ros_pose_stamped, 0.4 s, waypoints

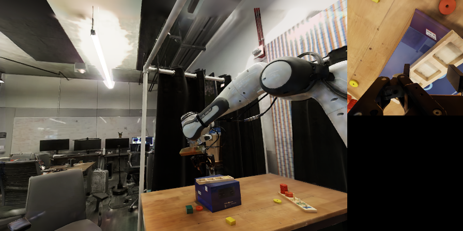R 620 16 181, -1 -31 -95, 89 43 -15, 52. Camera -63 498 392, 91 -40 14, -39 -92 -4
pose: {position: {x: 0.6197, y: 0.0158, z: 0.1811}, orientation: {x: 0.516, y: 0.841, z: -0.137, w: 0.080}}
gripper: {position: 0.0525}

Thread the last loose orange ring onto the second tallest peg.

pose: {position: {x: 0.6080, y: 0.1523, z: 0.1808}, orientation: {x: 0.595, y: 0.774, z: -0.135, w: 0.170}}
gripper: {position: 0.0518}
